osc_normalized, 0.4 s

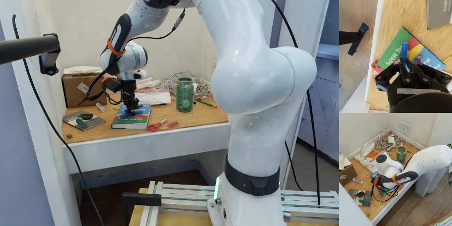R 528 425 52, 3 -5 -100, 74 67 -1, 17. Camera -465 144 482, 92 9 -39, 10 -99 0

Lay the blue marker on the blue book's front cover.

[0.000, 0.003, -0.002, 0.000, 0.000, 0.000, 0.91]
